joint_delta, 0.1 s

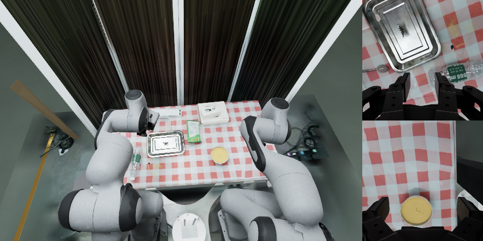R joints -6 -41 -8 -155 -6 113 36, 312 -338 290, -2 0 -100, -100 2 2, 85. L joints -3 -26 2 -149 1 123 60, 392 241 261, 1 0 -100, -95 30 -1, 32. Camera -146 34 1246, 52 1 -85, 0 -100 -1

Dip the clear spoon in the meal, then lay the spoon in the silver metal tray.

R472493461496467495449500 L489563515532510525574499
